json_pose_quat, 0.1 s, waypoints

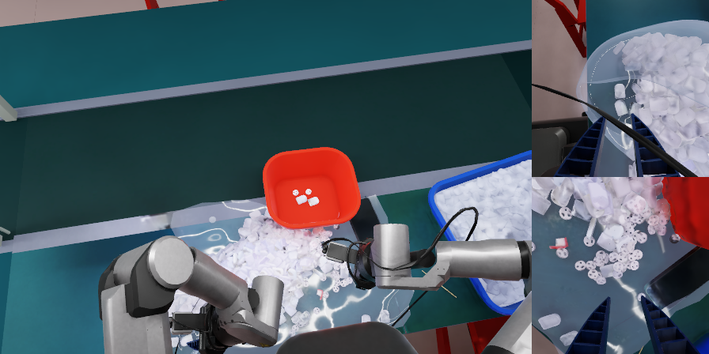R 303 -230 76, 18 -1 -98, 88 -45 17, 39. L 205 212 94, 1 64 -77, 99 -9 -7, 30. Camera 120 49 1102, 42 -7 -91, -17 -99 0
{"right": {"position": [0.303, -0.230, 0.076], "rotation": [0.053, 0.848, 0.523, 0.076], "gripper": 0.039}, "left": {"position": [0.205, 0.212, 0.094], "rotation": [0.252, -0.702, -0.626, -0.229], "gripper": 0.030}}

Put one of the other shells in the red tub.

{"right": {"position": [0.191, -0.228, 0.032], "rotation": [0.010, 0.803, 0.596, 0.011]}, "left": {"position": [0.205, 0.213, 0.093], "rotation": [0.254, -0.697, -0.631, -0.227]}}
